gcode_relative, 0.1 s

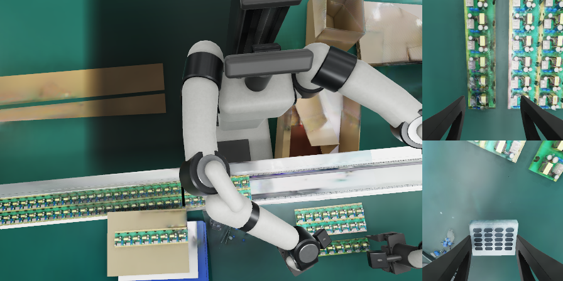R 494 78 93, 0 0 -100, 92 39 0, 43. L 523 349 88, 0 -30 -95, -100 0 0, 55. Base. Camera 270 -138 919, -16 2 -99, 9 100 0

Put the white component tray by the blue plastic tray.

T1 G91 G1 X-0.9 Y1.1 Z1.0 A0.0 B0.0 C0.0 S0.0
T2 G91 G1 X0.0 Y0.0 Z0.0 A0.0 B0.0 C0.0 S55.4
